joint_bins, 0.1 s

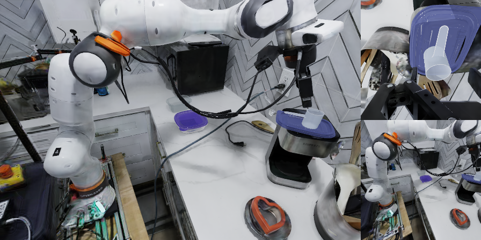R joints -16 16 -8 -72 -8 112 28, 671 -311 343, 27 -31 -91, 76 65 1, 70. Camera 139 -568 602, 35 74 -57, 90 -44 -2

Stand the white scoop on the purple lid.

128 129 128 130 128 127 128 203
